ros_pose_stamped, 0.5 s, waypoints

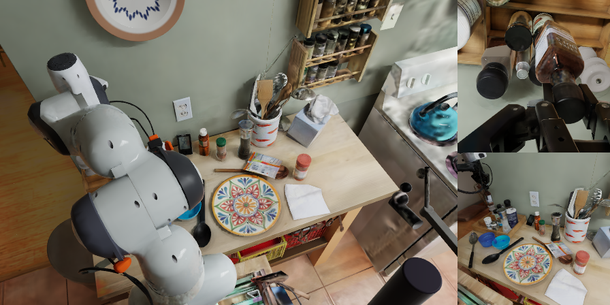R 565 166 313, 19 3 -98, -14 99 0, 27. Camera -236 -39 1126, 59 -18 -79, -29 -96 0
pose: {position: {x: 0.5645, y: 0.1659, z: 0.3134}, orientation: {x: -0.068, y: 0.993, z: 0.008, w: 0.097}}
gripper: {position: 0.0274}

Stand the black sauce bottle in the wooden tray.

pose: {position: {x: 0.5862, y: 0.2433, z: 0.2144}, orientation: {x: -0.116, y: 0.988, z: 0.011, w: 0.102}}
gripper: {position: 0.0138}
